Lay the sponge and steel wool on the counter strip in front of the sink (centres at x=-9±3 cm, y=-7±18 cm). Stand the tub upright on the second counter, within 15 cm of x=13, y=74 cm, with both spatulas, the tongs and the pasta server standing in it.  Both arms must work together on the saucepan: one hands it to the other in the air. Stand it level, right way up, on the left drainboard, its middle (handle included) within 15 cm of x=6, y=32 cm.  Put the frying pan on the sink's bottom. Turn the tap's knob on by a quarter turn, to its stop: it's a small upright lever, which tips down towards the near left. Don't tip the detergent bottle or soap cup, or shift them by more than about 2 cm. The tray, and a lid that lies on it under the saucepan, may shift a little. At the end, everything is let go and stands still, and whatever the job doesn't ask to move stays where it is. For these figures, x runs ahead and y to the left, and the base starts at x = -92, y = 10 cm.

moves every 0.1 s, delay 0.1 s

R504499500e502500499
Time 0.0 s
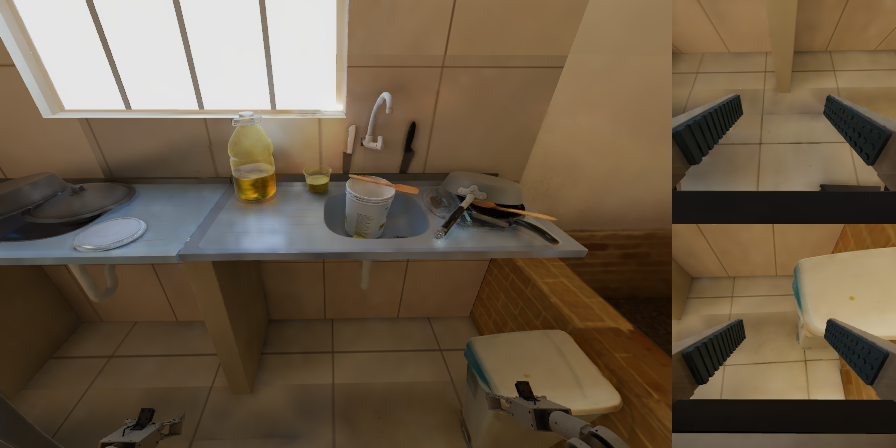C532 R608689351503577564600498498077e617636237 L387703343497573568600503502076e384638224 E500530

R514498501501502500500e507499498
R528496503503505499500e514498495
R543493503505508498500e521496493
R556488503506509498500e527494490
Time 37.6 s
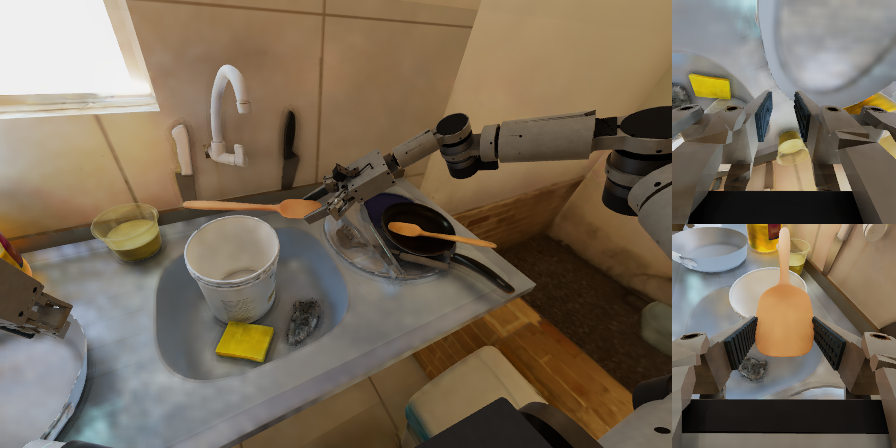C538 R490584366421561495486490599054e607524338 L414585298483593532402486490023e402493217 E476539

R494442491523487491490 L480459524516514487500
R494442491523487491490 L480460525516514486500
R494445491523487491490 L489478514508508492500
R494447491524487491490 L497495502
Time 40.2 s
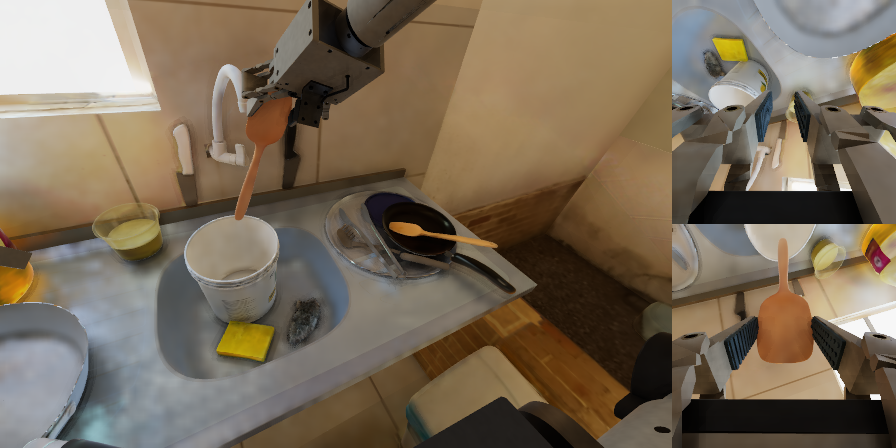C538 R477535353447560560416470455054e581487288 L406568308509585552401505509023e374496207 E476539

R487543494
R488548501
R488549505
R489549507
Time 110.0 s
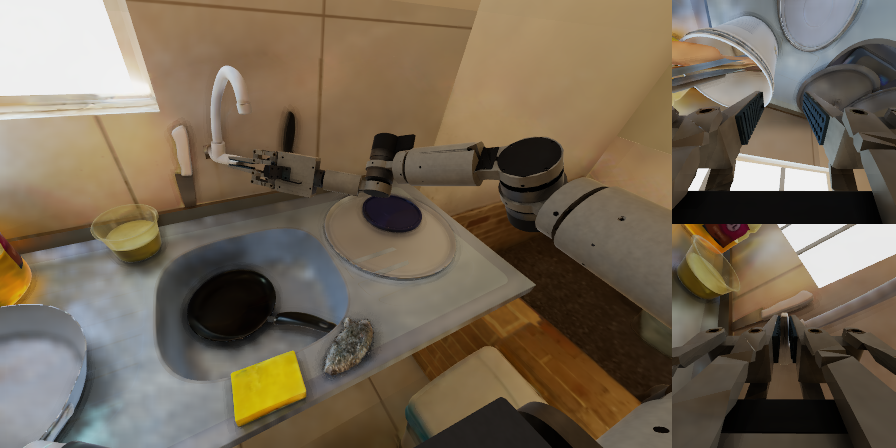C538 R447572389403501524507406534008e573541340 L291551231469586540432510427041e357509159 E476539

R500506500521500495493
R500504500516500496493
R500503500513500497493
R500503501512500497493
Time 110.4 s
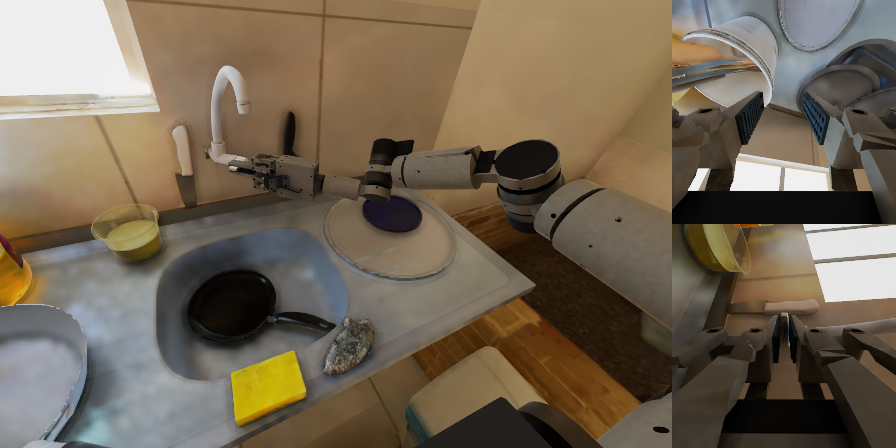C538 R447575389403501524500400505008e573542341 L291551231469586540432510427041e357509159 E476539

R500503501512500497493
R500503501512500497493
R500503501512500497493
R500503501512500497493
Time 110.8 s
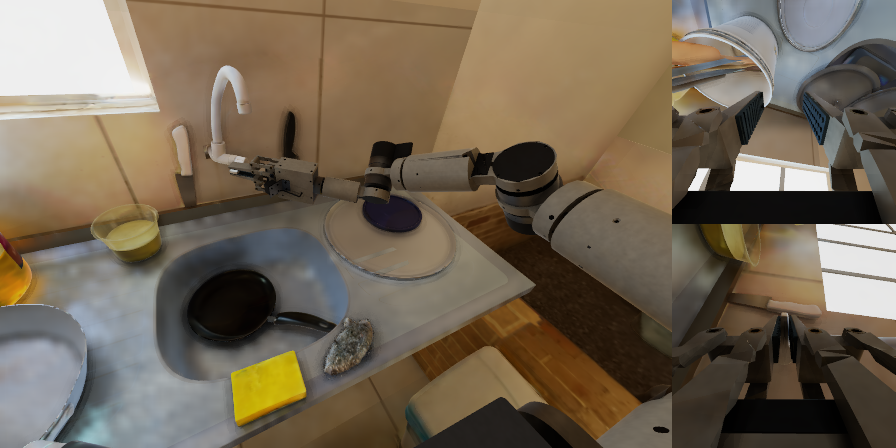C538 R447576389403501524495401486008e572542341 L291551231469586540432510427041e357509159 E476539

R500501501507500499493
hold
hold
hold
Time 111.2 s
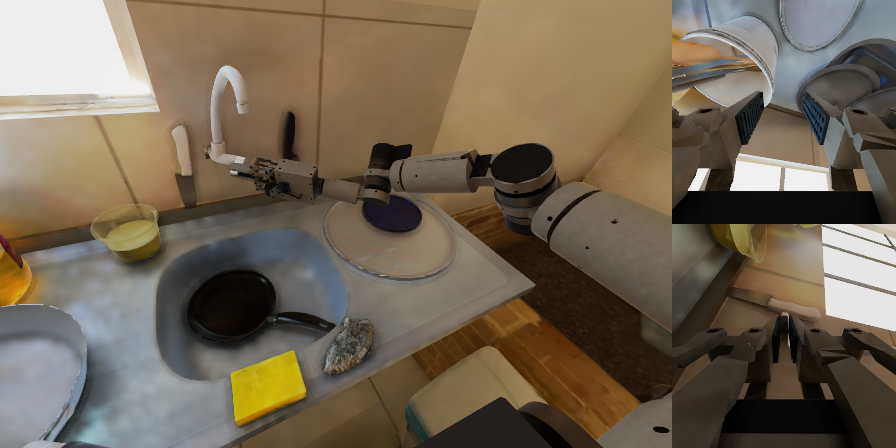C538 R447577389403501524494402479009e572543341 L291551231469586540432510427041e357509159 E476539

hold
R501500501501501499525
R501500501501501499525
R501500500500500500520
hold
R516500496
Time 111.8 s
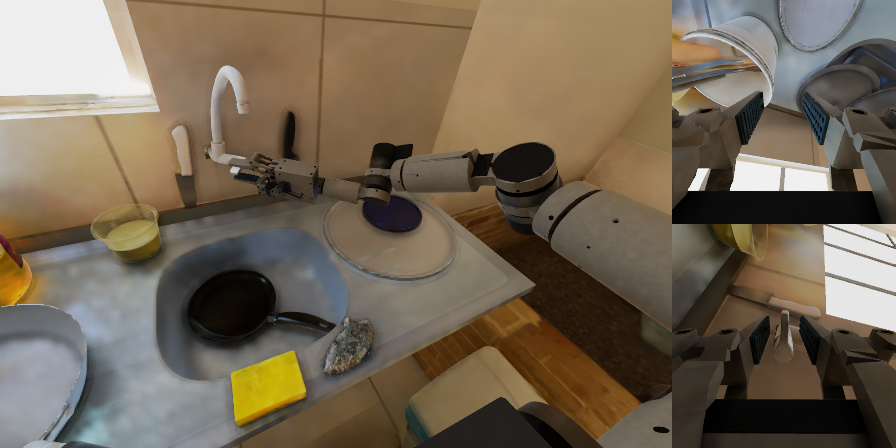C538 R448576389403501525493403478032e574542341 L291551231469586540432510427041e357509159 E476539

R532500492
R545499490
R553499488
R555499488
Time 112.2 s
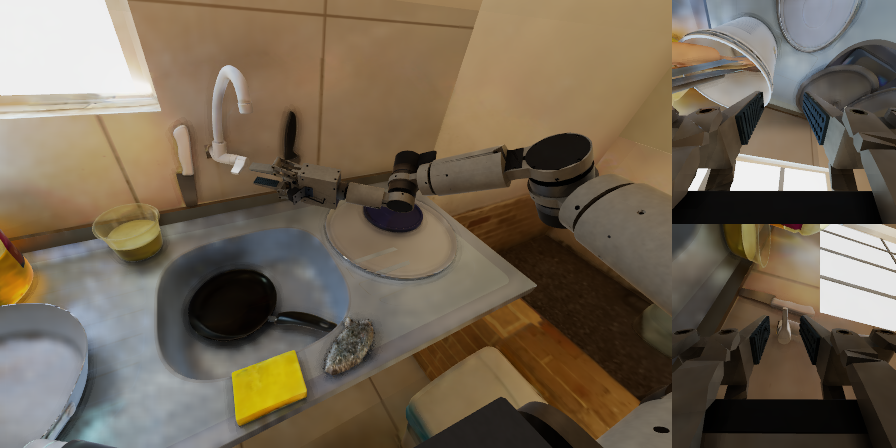C538 R463577385403501525493403478032e588539343 L291551231469586540432510427041e357509159 E476539

R554499488
R531499493
R508500499
hold
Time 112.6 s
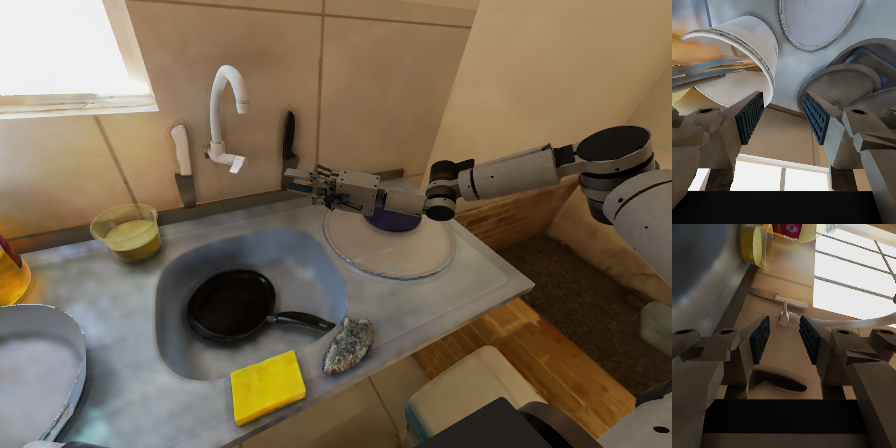C538 R479576381403501525493403478032e604535343 L291551231469586540432510427041e357509159 E476539

hold
hold
hold
hold
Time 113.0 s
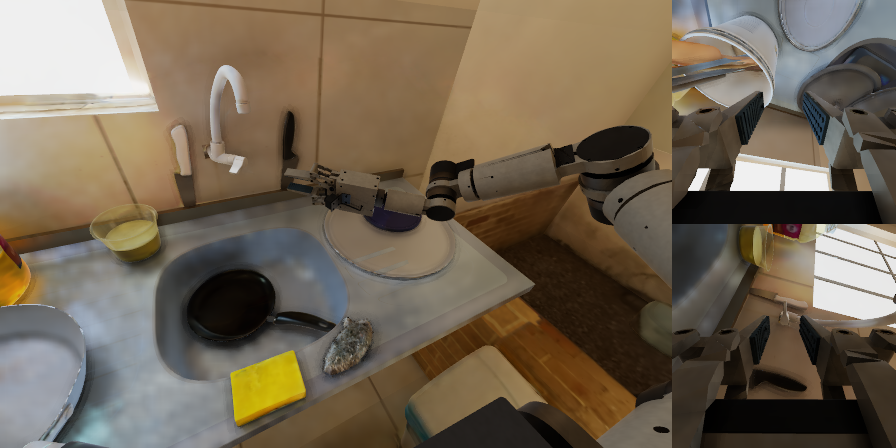C538 R479576381403501525493403478032e604535343 L291551231469586540432510427041e357509159 E476539

hold
hold
hold
hold
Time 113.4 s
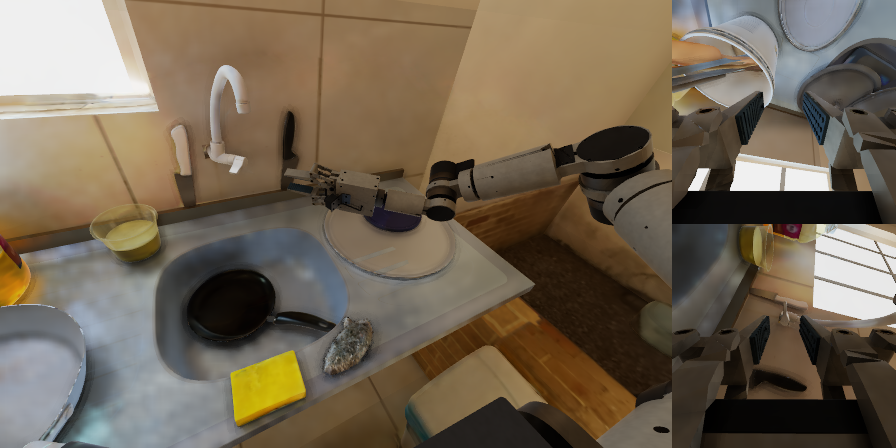C538 R479576381403501525493403478032e604535343 L291551231469586540432510427041e357509159 E476539

hold
hold
hold
hold
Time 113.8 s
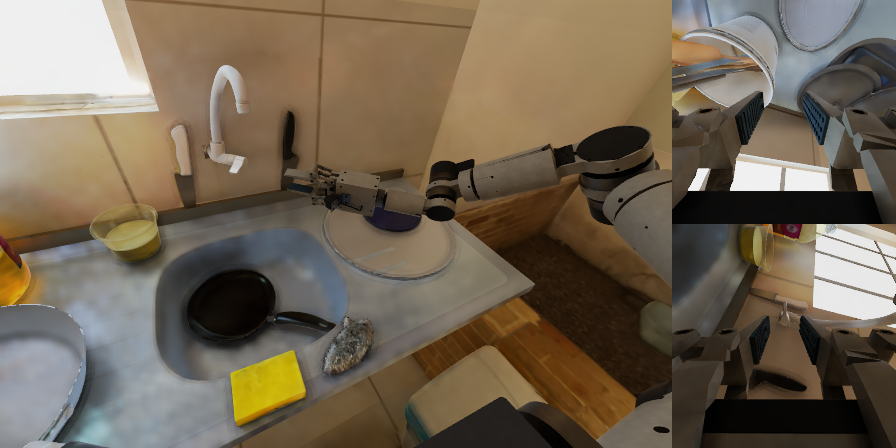C538 R479576381403501525493403478032e604535343 L291551231469586540432510427041e357509159 E476539

done
